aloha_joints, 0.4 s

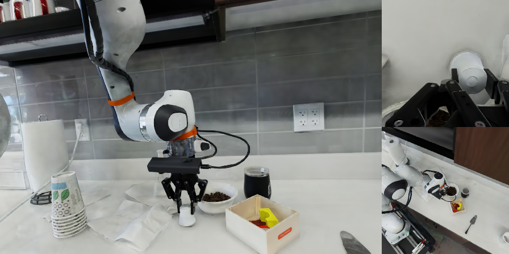R joints 8 14 -9 -143 6 157 -16, 471 -15 44, 0 0 -100, -17 99 0, 34. Camera -15 -303 346, 88 46 -11, 45 -89 -7
[0.140, 0.248, -0.158, -2.494, 0.107, 2.743, -0.280, 0.40]

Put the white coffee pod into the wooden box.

[0.146, 0.075, -0.191, -2.493, 0.032, 2.572, -0.241, 0.00]
